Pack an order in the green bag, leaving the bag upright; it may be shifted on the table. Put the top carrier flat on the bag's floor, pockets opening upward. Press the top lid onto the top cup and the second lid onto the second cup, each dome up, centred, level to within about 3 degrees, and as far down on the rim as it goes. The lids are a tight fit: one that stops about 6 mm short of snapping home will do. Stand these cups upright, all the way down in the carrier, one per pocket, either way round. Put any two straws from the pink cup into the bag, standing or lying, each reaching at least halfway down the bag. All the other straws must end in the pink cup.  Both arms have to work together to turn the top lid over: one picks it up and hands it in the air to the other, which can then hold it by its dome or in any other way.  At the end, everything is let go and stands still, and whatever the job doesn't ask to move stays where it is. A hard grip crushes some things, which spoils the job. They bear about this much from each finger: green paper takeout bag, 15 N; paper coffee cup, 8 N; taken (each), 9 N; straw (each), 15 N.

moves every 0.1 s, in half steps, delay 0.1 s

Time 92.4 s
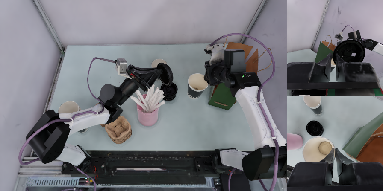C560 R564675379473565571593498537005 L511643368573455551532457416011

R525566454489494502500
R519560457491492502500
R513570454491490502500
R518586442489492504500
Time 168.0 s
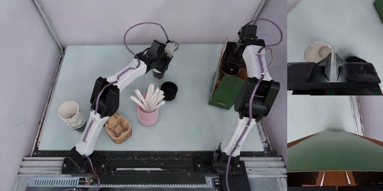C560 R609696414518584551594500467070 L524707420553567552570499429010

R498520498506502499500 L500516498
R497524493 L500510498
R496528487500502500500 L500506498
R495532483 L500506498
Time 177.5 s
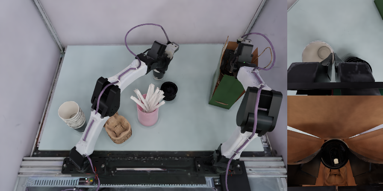C560 R609700414526562574594500467070 L524709420553568551570499429005

R503524505
R504518503
R504514503
R504508503
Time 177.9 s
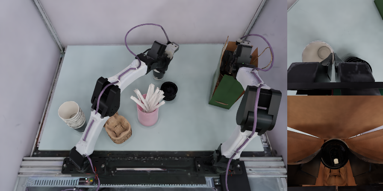C560 R609703414526563573594500467070 L524709420553568551570499429005

R504508503
R504508503
R502508502
R502508500
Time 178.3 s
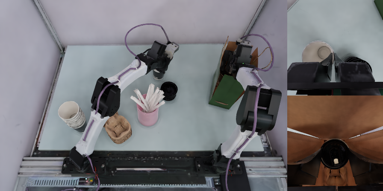C560 R609703415526562574594500467070 L524709420553568551570499429005

R502506500
R500506498
R500506498
R498506498
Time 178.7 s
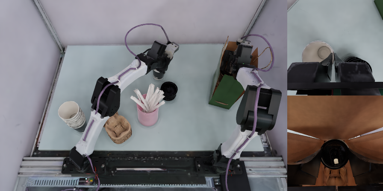C560 R609703415525562574594500467070 L524709420553568551570499429005

R498506498
R498506498
R498506498496500499514 L500468498
R498506498496500499507 L499440494
R498506498498500502505 L501434494
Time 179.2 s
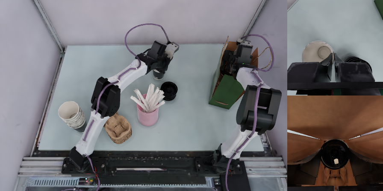C560 R610703415525562574594500467076 L524709420552569550570499429005

R498502498 L511410488507504495500
R498502498 L525386487514506489500
R499502496 L532364482517508485500
L536362491522506482500
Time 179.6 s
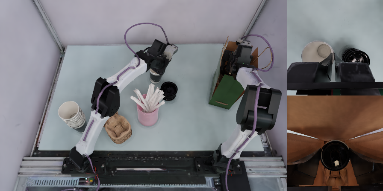C560 R609703415525562574595501467078 L520709414546577543570498429005

R496470497 L540328475525508478500
R496470497 L535340489527506477500
R496472497 L530342502529504475500
R498474502 L531346518532504472500
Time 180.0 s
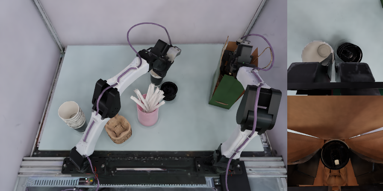C560 R609703414525564573594500467078 L521706408545581538568497427005

R499472504 L529358528532502472500
R497440505 L532334502532504474500
R497440505 L533336500530504473500
R496444507507500497500 L530346502530504473500
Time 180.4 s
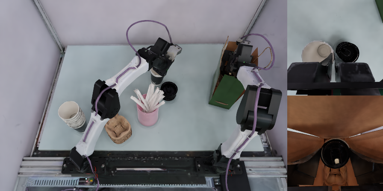C560 R609702414525565572594500467078 L522701407546579539567497426005

R494410499507500497500 L532350472525510476500
R490374488507500497500 L534358441520514482500
R493344486511500498500 L544378423518518483500
R491336482513500496500 L554390415516520483500
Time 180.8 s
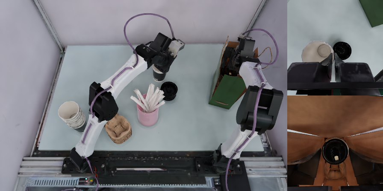C560 R609695414524567570594500467078 L524689401550576541564498424005

R489350473511500496500 L555404419516520483500
R489392475507500497500 L543424449516514483500
R485406464502500498495 L543448456513512484500
R481408453502500498495 L548462452513514484500
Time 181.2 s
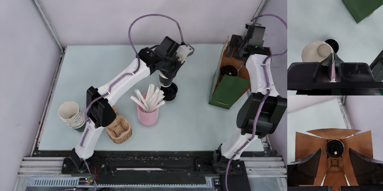C560 R609677413525564572594501467077 L530682387555575536557498418005

R476392444502500498494 L561462447514516482500
R479396453509500498494 L561446461517514477500
R475400442509500498495 L564442464520514473500
R469416431507500497494 L562448465520514473500
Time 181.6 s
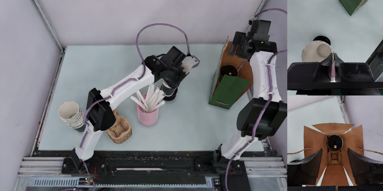C560 R607668407524566571594501467069 L534687377554579529550498414005

R465420418504500499494 L563456457518514473500
R472426433507500497494 L561450471518512473500
R473424429507502495495 L564454464518514473500
R474428427507502495500 L565456460518514471500
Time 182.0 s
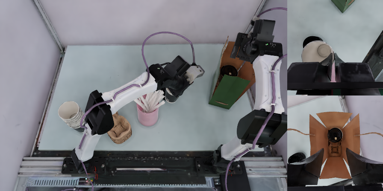C560 R603662397523568570595501468062 L538691369556579526544498410005

R470430417505502497500 L565466452516516473500
R475438430507502497500 L558460463515512474500
R476442424507502497500 L565464462513512474500
R473452419505502497500 L569466463513512474500
